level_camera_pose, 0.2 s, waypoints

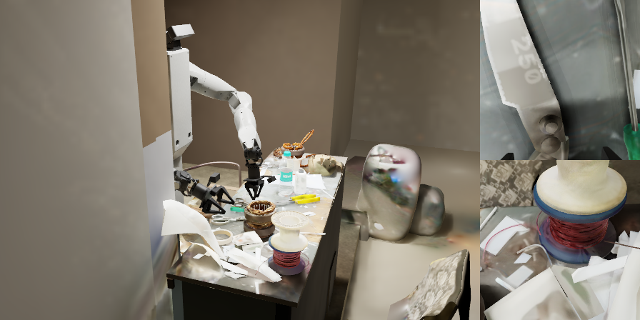R -49 744 1509, 87 37 -33, -36 2 -93, 89. L 72 866 1867, 6 98 -18, -46 -13 -88, 43. Camera 928, 0 34 94, 100 0 0
R488686627587537467464502407089 L518717717506598482454487412043

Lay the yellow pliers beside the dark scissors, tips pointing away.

L520716718505598480439488422045
